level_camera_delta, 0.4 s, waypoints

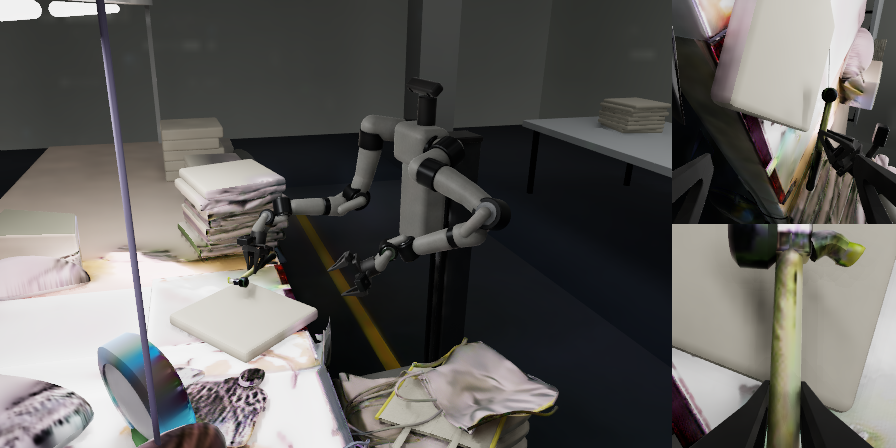R -289 851 1864, -15 86 -48, -93 4 37, 19. L 7 799 1665, -88 46 8, -46 -89 3, 90. Camera 942, 0 34 94, 100 0 0

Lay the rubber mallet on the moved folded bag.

R494511430500477502481 L500500500500500500501
